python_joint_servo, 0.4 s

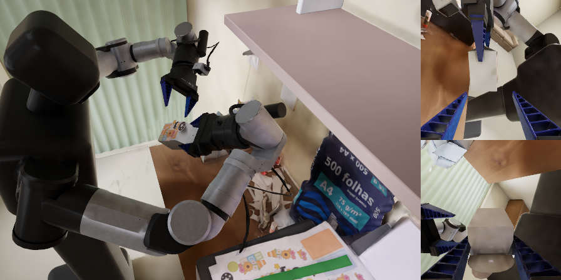R joints -75 -46 34 -74 -127 99 -9, 328 -21 233, -41 69 -59, -59 -70 -41, 62. L joints -65 60 -33 -75 143 96 118, 333 86 257, -39 -86 -33, -71 5 70, 79. Camera 189 -627 816, 24 68 -69, 94 -34 0
right.servo_j([-1.316, -0.811, 0.586, -1.300, -2.213, 1.724, -0.162])
right.gripper.move(0.062)
left.servo_j([-1.131, 1.048, -0.571, -1.312, 2.496, 1.679, 2.068])
left.gripper.move(0.079)

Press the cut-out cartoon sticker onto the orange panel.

right.gripper.move(0.059)
left.servo_j([-1.167, 1.222, -0.560, -1.417, 2.531, 1.661, 2.029])
left.gripper.move(0.080)
